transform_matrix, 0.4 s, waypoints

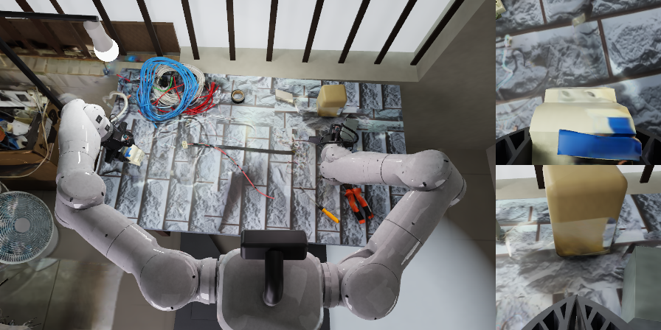R 533 -234 105, 76 -8 -64, -10 -99 0, 0. L 428 470 111, -6 -25 -97, -97 23 0, 50. Camera -23 48 1292, 34 1 -94, 3 -100 0
right matrix: 0.637 -0.103 0.764 0.533 -0.064 -0.995 -0.080 -0.234 0.768 0.003 -0.640 0.105; gripper: 0.000
left matrix: -0.218 -0.974 -0.059 0.428 -0.943 0.226 -0.246 0.470 0.253 0.002 -0.968 0.111; gripper: 0.050

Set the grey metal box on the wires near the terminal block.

right matrix: 0.632 -0.186 0.752 0.513 -0.117 -0.983 -0.145 -0.264 0.766 0.003 -0.643 0.106; gripper: 0.071
left matrix: -0.217 -0.974 -0.059 0.429 -0.943 0.225 -0.246 0.470 0.253 0.002 -0.968 0.111; gripper: 0.007
